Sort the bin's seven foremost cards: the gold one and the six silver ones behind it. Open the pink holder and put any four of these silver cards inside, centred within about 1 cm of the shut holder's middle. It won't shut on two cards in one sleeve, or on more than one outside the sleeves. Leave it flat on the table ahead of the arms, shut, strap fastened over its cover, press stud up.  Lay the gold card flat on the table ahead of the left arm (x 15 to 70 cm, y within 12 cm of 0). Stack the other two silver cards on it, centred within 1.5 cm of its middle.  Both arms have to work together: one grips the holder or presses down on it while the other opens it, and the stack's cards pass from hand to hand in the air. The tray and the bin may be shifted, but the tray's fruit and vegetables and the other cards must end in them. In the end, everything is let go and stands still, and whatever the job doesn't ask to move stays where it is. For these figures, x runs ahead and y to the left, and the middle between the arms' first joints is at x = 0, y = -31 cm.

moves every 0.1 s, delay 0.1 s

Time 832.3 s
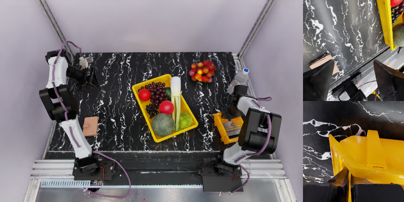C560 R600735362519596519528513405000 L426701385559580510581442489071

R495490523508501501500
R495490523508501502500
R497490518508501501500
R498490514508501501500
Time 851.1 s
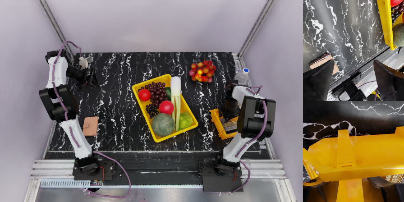C560 R599736359527596493525486404034 L426701385559580510581442489071

hold
R500500498
R500500496
R501500495
R501499494
R502499492
R502499491
R502499491
R502499490
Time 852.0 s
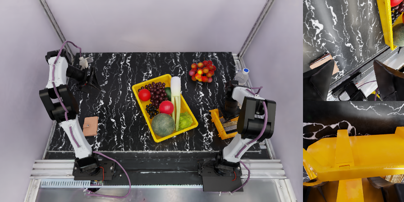C560 R599736359527596494525487404034 L426701385559580510581442489071

R502499490
R502499490
R502499491497500500500
R502499491497500500500
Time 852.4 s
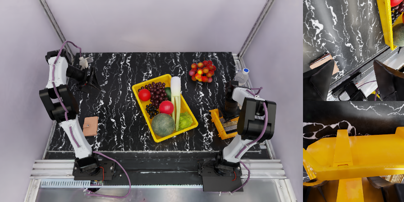C560 R599736358527596495525488404034 L426701385559580510581442489071

R502499491497500500500
R501499491497500500500
R501499493497500500500
R500499495
R500499496
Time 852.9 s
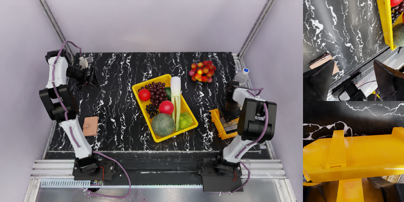C560 R600736357527596495525488404034 L426701385559580510581442489071

R500499496
R500499496
R500499496
R500500496
hold
R501500504
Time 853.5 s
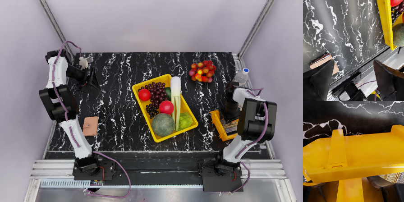C560 R599736355527596491525484404034 L426701385559580510581442489071

R501500505
R501500505
R501500503
R502500500
R502499498
R503498496
R503497494
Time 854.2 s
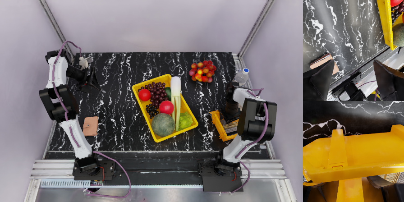C560 R600736355527596491525484405034 L426701385559580510581442489071

R503495493
R503494494
R502492494
R502491494
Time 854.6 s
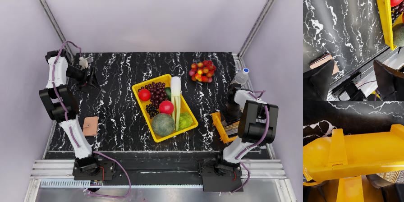C560 R601736352527596491525484404034 L426701385559580510581442489071

R502491493
R502490493
R501491493
R500491493500499500492
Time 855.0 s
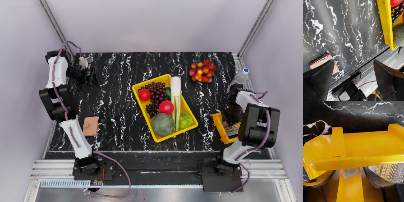C560 R601733351527596492525485404034 L426701385559580510581442489071

R500491493500499500492
R500492493500499501490
R501492492500500501495
R500493493500500501492
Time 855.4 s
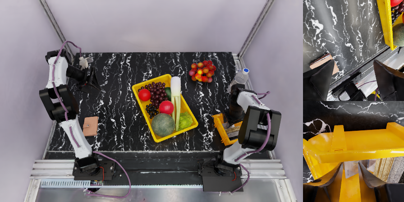C560 R602731349527596492525485404025 L426701385559580510581442489071

R500493494500500500495
R499495494501500500493
R499496494
R500497493501500501495
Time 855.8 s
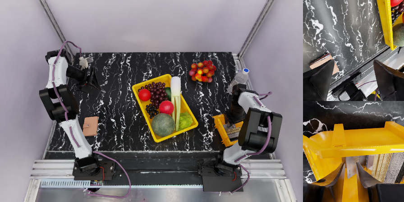C560 R602730347527596492525485404017 L426701385559580510581442489071

R500497497
R501497502503500500500
R500497504504499500500
R500498506505499500500
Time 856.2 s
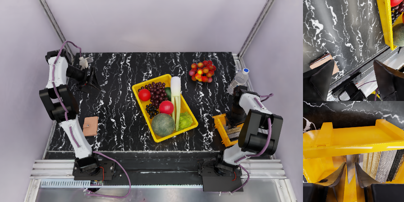C560 R602730344527596488525481405014 L426701385559580510581442489071

R500498507505500500500
R500498508505500500500
R500498509506500500500
R500498509506500500500
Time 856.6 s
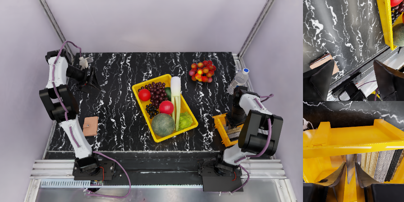C560 R603730343527596488526481405014 L426701385559580510581442489071

R500498509505501500500
R500499509505501500500
R499500508503501500500
R499500507503501500500
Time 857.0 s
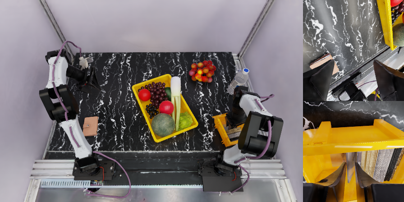C560 R603729343527596490526482405014 L426701385559580510581442489071

R499500505
R498500504
R498500503
R498500502
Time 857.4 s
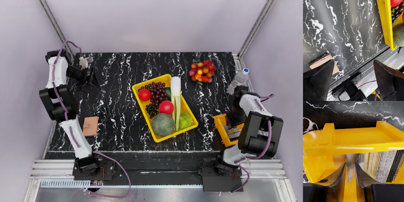C560 R603729344528596491525484405014 L426701385559580510581442489071

R498500501
hold
hold
hold
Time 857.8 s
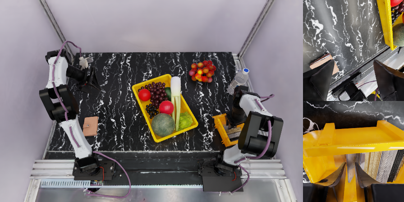C560 R603729345527596492525485404014 L426701385559580510581442489071

hold
R500499500497499500500
R501499500494499499500
R501499500491499498500
R502499500488499497500
R503499497484499495500
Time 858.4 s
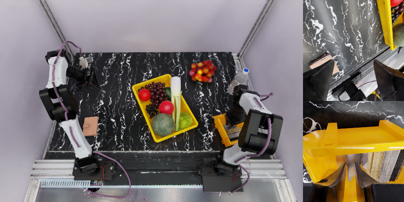C560 R602729346527596490525483405014 L426701385559580510581442489071

R505497494481500494500
R505497493478500492500
R505496491475500491500
R505496489475499491495
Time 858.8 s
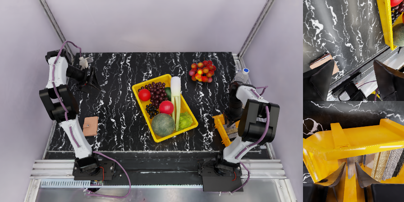C560 R602730348529593477525469408014 L426701385559580510581442489071

R505495488476499492495
R506493486479499492495
R506492487482499493500
R506492487484499493500
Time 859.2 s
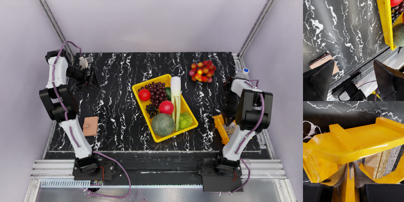C560 R602731348533586461523453415008 L426701385559580510581442489071

R505492488485499494500
R505493488487498495500
R505493489489498496500
R505493489491498496500
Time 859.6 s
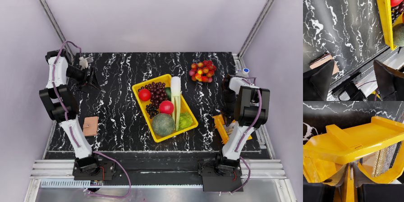C560 R602730348534582455521447418007 L426701385559580510581442489071

R505493491492498496500
R505494492493498497500
R505495493494498497493
R503497495495498498494
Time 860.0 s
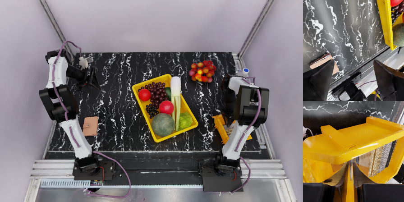C560 R602729346536580452521443421005 L426701385559580510581442489071

R502498497497499499500
hold
hold
hold
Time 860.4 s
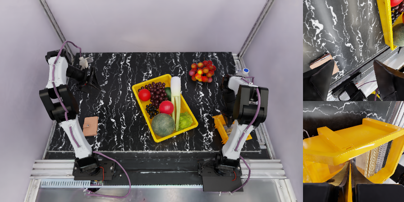C560 R603729346538578450521440423002 L426701385559580510581442489071

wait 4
R500496500
R499493502
R499489505501500501499
R498487507503500501499
R497486509511500503499
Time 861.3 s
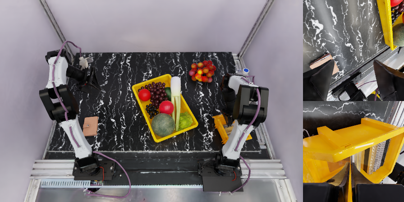C560 R603727346538578450520440423002 L426701385559580510581442489071

R496484511518500505499
R495480514526500507499
R492480516530500509499
R493483516531500510499
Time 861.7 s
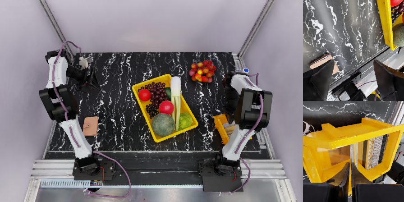C560 R603720348537585463522453414002 L426701385559580510581442489071

R493487516531500511499
R493487516531499512499
R493486518533498512499
R494480518534498511499
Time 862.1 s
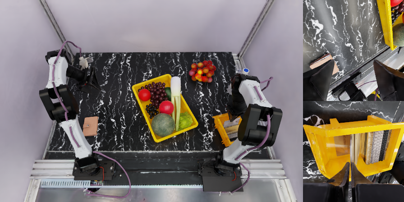C560 R603715348532593482523474406002 L426701385559580510581442489071

R494476518534497511499
R493472519534495511499
R491470519535494511499
R477473523531487510499
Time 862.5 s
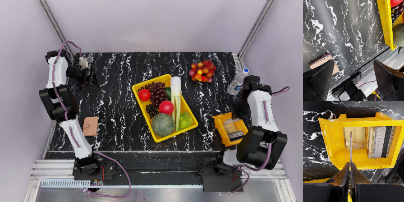C560 R602708348525597506522500403002 L426701385559580510581442489071

R464475528528481510499
R456482533523477508499
R454488534519476508499
R455491533516478507499
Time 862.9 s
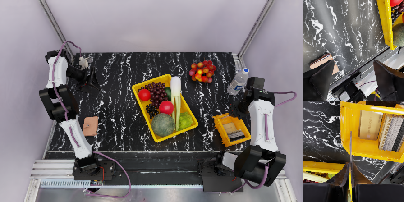C560 R594701350516595526533520408002 L426701385559580510581442489071

R457491532516479506499
R458490532516480506499
R458489532516481507499
R458488532515482508499
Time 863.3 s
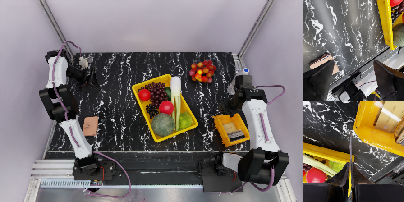C560 R583700354507594533549526417002 L426701385559580510581442489071

R456487532515482508499
R444485537516479510499
R431480543518476512499
R421475548520475514499 L505500497
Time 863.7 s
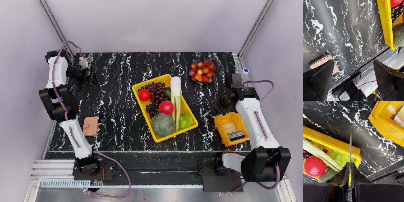C560 R571701357498593536562529427002 L426701385559580510581442489071

R417471551521477516499 L511499493
R417470550521480518499 L518498488
R416469548520482519499 L524496486
R417470543518483520499 L529494486
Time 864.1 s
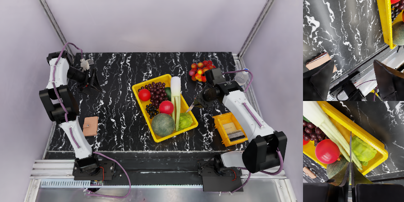C560 R550699365483590539574538445002 L429701382559580508581442490071

R417471540517484520499 L531494486502498501500
R418472534517485520499 L530496487502497500500
R419473530516486521499 L529497487502497500500
R420474526515487521499 L526498489
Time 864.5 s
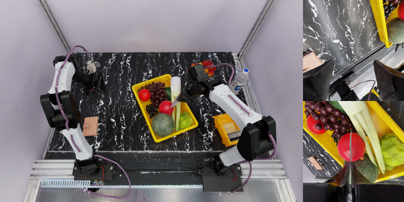C560 R531699371469586541577547458002 L438699376559581508581442489071

R421474524515487522499 L525499491
R423475521514487522499 L523499493
R425476518513488522499 L522500493501499500500
R427475515513488521499 L520500493
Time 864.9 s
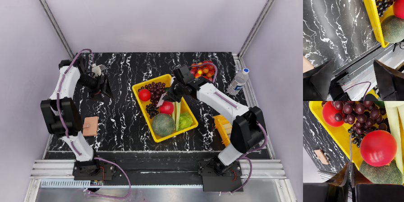C560 R513701373458582540577555467002 L445698371559581509581442489071

R427475513513488522499 L518501494
R430474511512489522499 L516501495
R432474510511489522499 L514501496
R435473510511490521499 L509502499
